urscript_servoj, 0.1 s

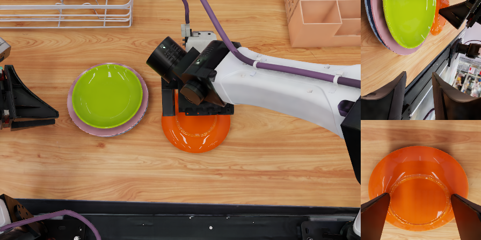R joints 52 113 78 -39 17 49, 266 -8 35, 39 1 -92, 2 -100 0, 84. L joints 30 96 51 -62 59 30, 224 276 99, 29 -82 -50, 0 -52 85, 31. Camera -8 14 698, 35 2 -94, 1 -100 -1
servoj([0.9071, 1.9707, 1.3527, -0.6855, 0.3023, 0.8532]) # right
rq_move(0) # right
servoj([0.5181, 1.6770, 0.8846, -1.0772, 1.0261, 0.5274]) # left
rq_move(160) # left

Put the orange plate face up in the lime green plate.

servoj([0.9242, 1.9921, 1.3307, -0.7347, 0.2375, 0.8959]) # right
servoj([0.4613, 1.4999, 0.7856, -1.0396, 0.8911, 0.5919]) # left
rq_move(158) # left
